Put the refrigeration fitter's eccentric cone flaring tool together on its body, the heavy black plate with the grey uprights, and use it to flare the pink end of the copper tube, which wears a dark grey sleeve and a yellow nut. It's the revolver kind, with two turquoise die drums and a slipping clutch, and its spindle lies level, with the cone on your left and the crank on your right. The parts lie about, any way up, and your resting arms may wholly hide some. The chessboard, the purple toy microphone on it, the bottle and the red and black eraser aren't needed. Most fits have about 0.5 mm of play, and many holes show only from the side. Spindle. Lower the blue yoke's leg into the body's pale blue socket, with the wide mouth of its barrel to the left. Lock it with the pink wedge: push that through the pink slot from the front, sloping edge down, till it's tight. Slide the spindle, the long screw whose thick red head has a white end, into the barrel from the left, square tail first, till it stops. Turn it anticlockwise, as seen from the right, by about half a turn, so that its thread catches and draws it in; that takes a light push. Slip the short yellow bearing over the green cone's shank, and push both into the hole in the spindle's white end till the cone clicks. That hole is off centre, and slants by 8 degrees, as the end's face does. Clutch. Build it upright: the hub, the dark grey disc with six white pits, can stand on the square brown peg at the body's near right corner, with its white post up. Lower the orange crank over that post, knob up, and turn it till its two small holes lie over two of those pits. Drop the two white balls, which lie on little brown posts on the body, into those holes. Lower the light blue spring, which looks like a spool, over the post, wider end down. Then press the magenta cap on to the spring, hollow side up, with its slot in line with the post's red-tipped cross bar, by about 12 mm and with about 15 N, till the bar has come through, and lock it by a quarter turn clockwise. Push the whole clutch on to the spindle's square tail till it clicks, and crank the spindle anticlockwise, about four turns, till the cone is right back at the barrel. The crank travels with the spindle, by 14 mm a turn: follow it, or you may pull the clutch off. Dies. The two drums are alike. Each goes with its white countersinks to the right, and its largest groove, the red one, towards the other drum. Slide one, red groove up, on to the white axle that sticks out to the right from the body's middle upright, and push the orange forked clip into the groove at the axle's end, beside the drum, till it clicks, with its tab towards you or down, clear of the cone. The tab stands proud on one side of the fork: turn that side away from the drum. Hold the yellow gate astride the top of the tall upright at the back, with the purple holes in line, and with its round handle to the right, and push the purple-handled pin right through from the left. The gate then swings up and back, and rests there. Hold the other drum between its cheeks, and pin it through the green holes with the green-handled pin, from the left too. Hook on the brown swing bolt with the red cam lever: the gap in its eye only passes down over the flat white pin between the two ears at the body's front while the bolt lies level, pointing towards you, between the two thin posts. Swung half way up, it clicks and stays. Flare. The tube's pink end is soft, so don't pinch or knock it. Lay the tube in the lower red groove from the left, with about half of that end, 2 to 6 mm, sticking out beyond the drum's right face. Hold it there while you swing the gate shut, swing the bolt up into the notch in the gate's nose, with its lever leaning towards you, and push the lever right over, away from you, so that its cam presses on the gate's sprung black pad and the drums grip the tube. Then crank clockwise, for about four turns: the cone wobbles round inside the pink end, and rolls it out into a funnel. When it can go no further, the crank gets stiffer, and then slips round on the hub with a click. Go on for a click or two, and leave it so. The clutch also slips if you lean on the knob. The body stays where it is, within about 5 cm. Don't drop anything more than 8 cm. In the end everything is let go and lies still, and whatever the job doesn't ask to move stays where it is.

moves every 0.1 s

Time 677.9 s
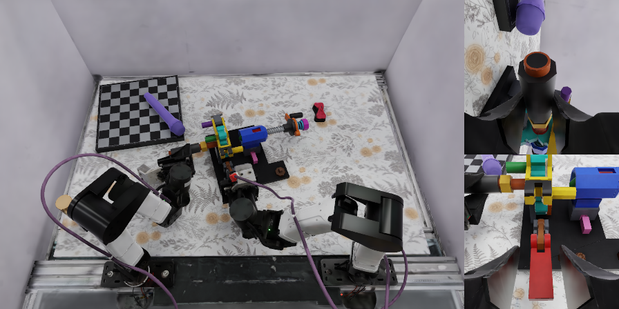C559 R494710355475514596597501525047 L457717384481525595494403524030

hold
hold
R499500500500499500466
R499500500500499500466
R499500500500499500476
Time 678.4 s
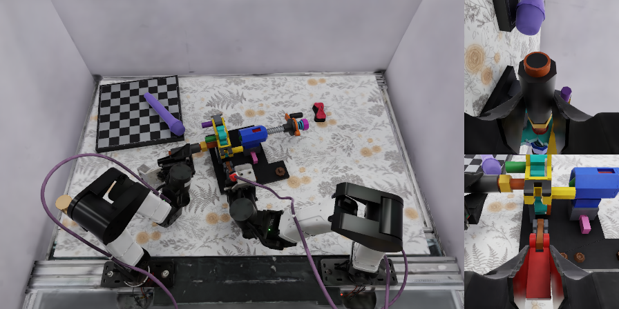C559 R494710355475514596597501525021 L457717384481525595494403524030

R499500500500500500492
R499500500500499500492
R499500500500500500492
R498492507
R498484514501501500490
R496478523
R492471528
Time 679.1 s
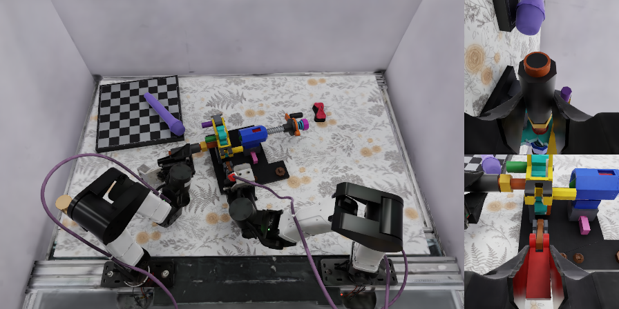C559 R494709355475514596597498526022 L457717384481525595494403524030

R492470531502500502490
R494472531502500503490
R496480526501500503490
R497484522501500503490
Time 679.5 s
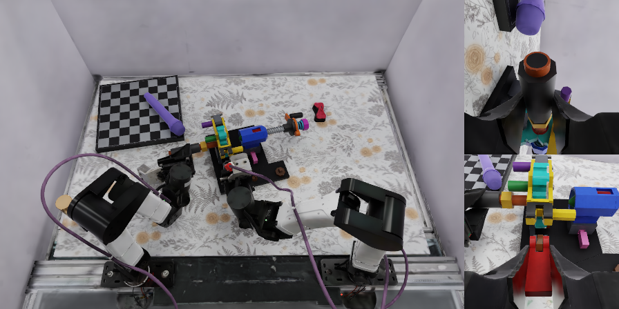C559 R492705360475513596597498525022 L457717384481525595494403524030

R497485522501501503490
R497485522500501503490
R497486520500501503490
R497488518
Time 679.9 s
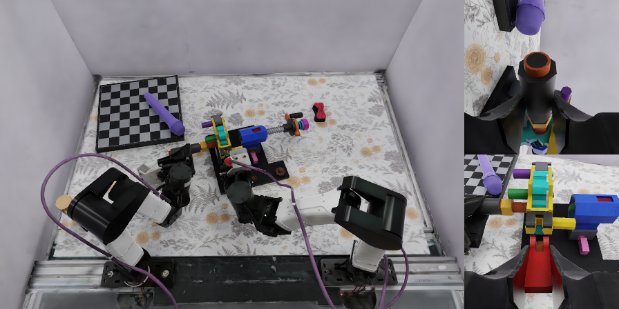C559 R492703363475513596597498526022 L457717384481525595494403524030

R498490515
R498491513
R498491513
R499491512
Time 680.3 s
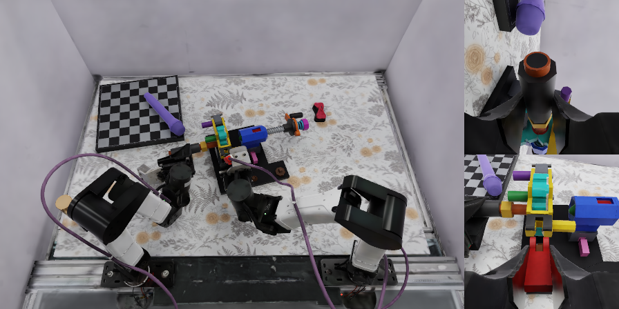C559 R492702364474513596597498526022 L457717384481525595494403524030

R499492511
R499494507
R499496503
R499497501
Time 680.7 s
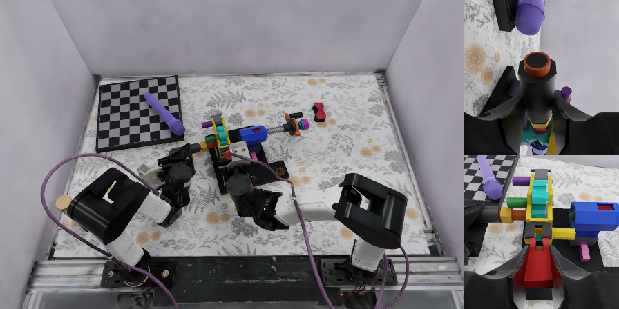C559 R491701366474513596597499526022 L457717384481525595494403524030

R500497500
R500497500
R500497499
R500498500
R500498500
R500498500
R500498500
R500498500
R500498500
R500498500
R499497501500500501490
R499497502498500500490
R497496504495500499490
R496496506493500498490
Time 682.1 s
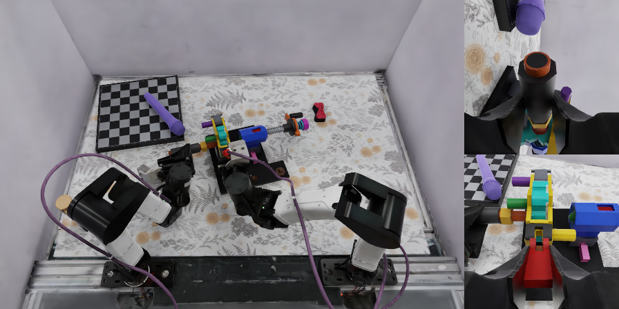C559 R491701367475514596597499526022 L457717384481525595494403524030

R496495507491499498490
R496495507490498499490
R497496508489498499490
R497496507488498499490
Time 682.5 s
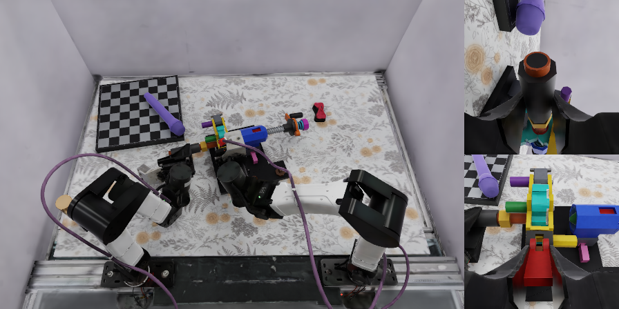C559 R490700370477523595597498524022 L457717384481525595494403524030

R497497506488498499490
R497497505488498498490
R497497507488498499490
R497497509489498499490
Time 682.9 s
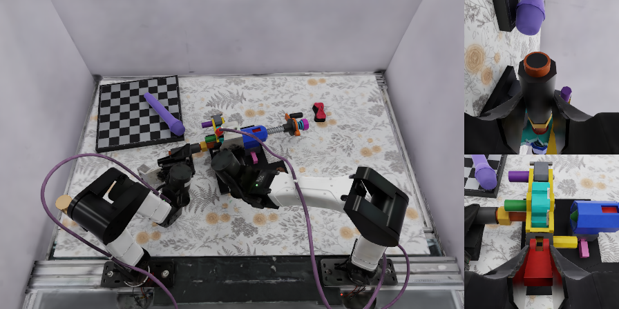C559 R489700371477533592597498525022 L457717384481525595494403524030

R497497508492498500490
R496497510493499501490
R496497512493499501490
R496497512494499501490
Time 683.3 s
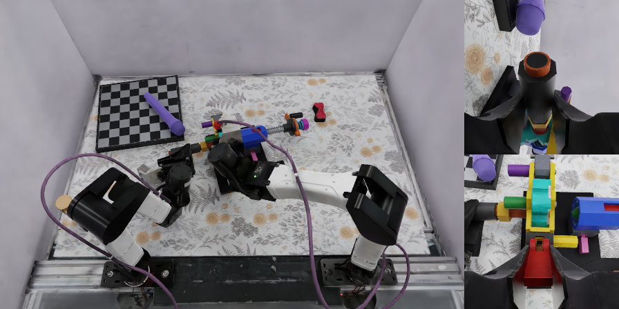C559 R489700372477541588597497526022 L457717384481525595494403524030

R495497514494499501490
R495497516494500502490
R495497515496501503490
R496497515498501504490
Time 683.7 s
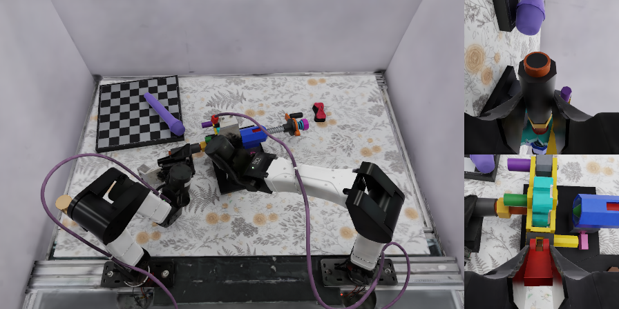C559 R489700373478549585596497527022 L457717384481525595494403524030

R496496514501501504490
R497497508501500503490
R497497506
R497498506
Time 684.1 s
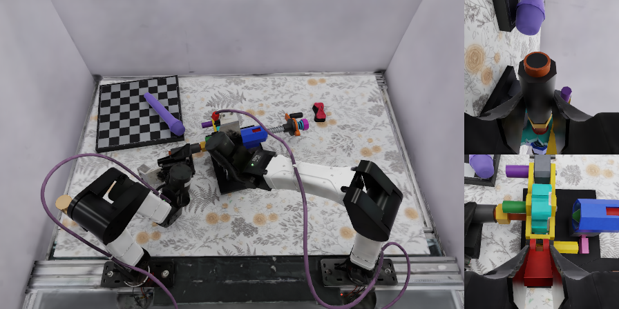C559 R489700375478548585596498527022 L457717384481525595494403524030

R497497506
R497497505
R497498502
R497498502
R497498502
R497498502
R497498502
R497498502
R497498502
R497497502
R497498502
R497498502
R497499500
R497499498500499500490
R497499498
R498499498
R497499498
R497499498
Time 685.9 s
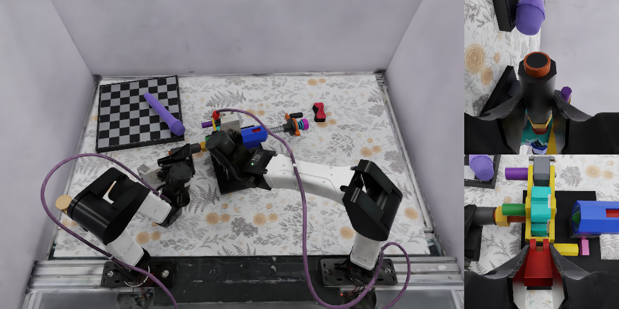C559 R489700375478548585596499526022 L457717384481525595494403524030

R497499498500499500517
R497499498500499500517
R498500498500499500515
R502506492498498497500
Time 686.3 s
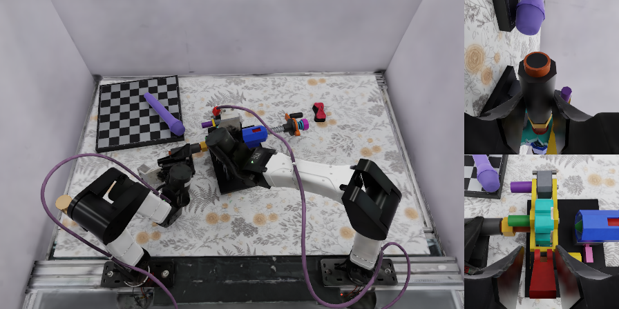C559 R487697378476544586597502525037 L457717384481525595494403524030

R504510490497498495500
R504510490497498495500
R505510491497499495500
R507508490500499496500
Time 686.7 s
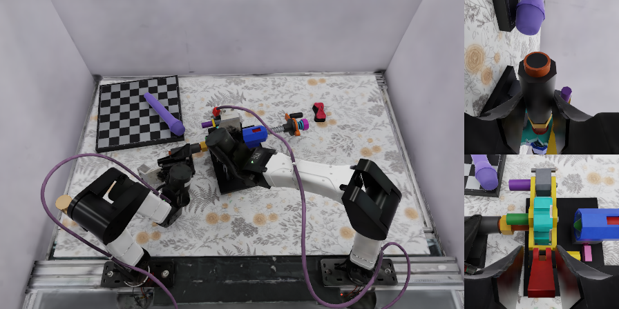C559 R487698377477545586597501525037 L457717384481525595494403524030

R506506489503499498500
R506502485509500501500
R504490484515501505500
R505482483518501507500
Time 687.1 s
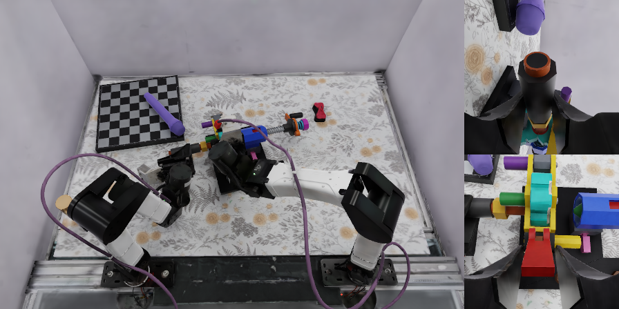C559 R489704373477545586596497527037 L457717384481525595494403524030

R503475487519502509500
R503471491518503510500
R502470494515503509500
R503472495512503508500
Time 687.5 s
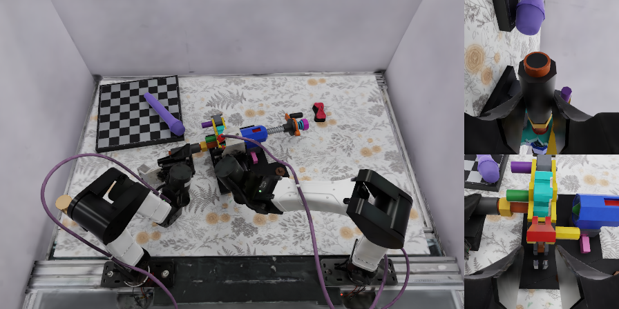C559 R490701368474531592596498528037 L457717384481525595494403524030

R504476495510503507500
R505479493509503506500
R505482492508502505500
R504484493507502504500
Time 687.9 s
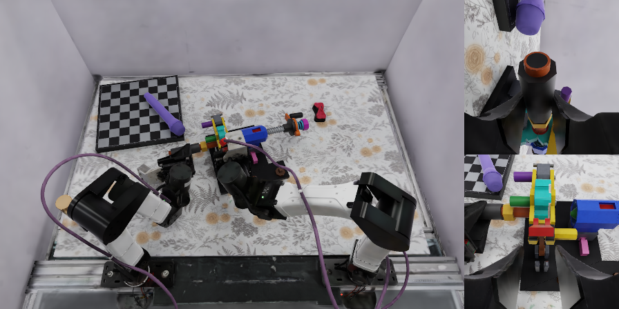C559 R490699367474525593596499527037 L457717384481525595494403524030

R504485495505502504500
R503486498504502503500
R504488498503501503500
R503490498503501503500
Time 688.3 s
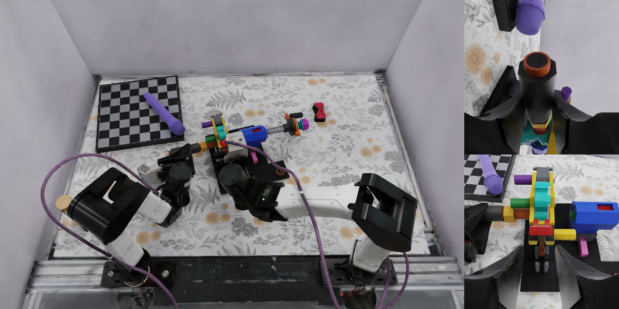C559 R491697366475523594597499526037 L457717384481525595494403524030

R503490498503501503470
R502491498502501502470
R501494499501501501479
hold
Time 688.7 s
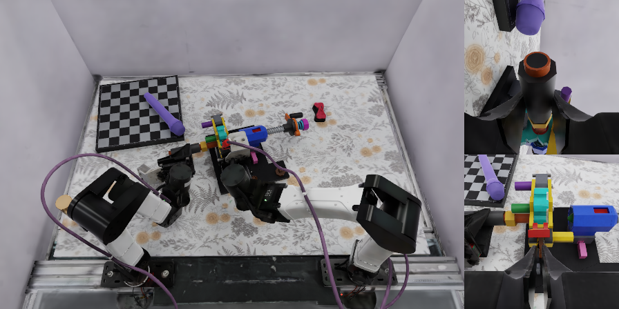C559 R491695366475520595597501525006 L457717384481525595494403524030

hold
hold
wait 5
R499498505
R499495509
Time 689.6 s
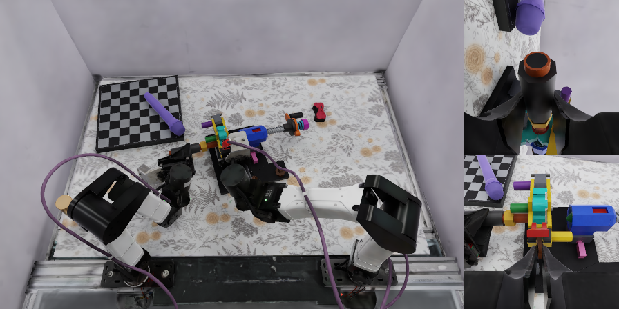C559 R491695366476520595597500525006 L457717384481525595494403524030

R498491513
R495488515
R495487518
R495491520
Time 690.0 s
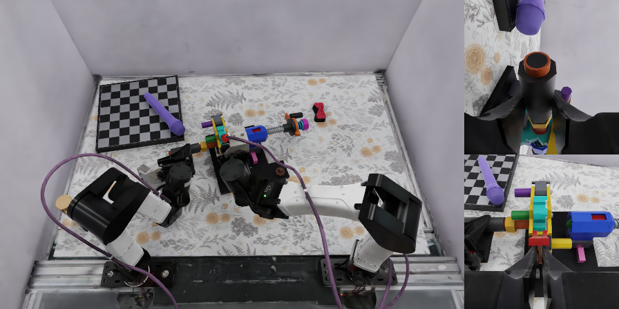C559 R491692368475520595597500525006 L457717384481525595494403524030

R494493521
R494493524
R493494527
R493497528
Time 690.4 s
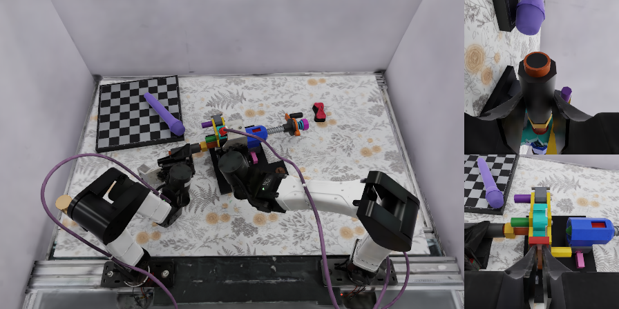C559 R490690371475521595597499525006 L457717384481525595494403524030

R493500527498500501500
R493502527496500500500
R493505525495500499500
R494507523495499500500
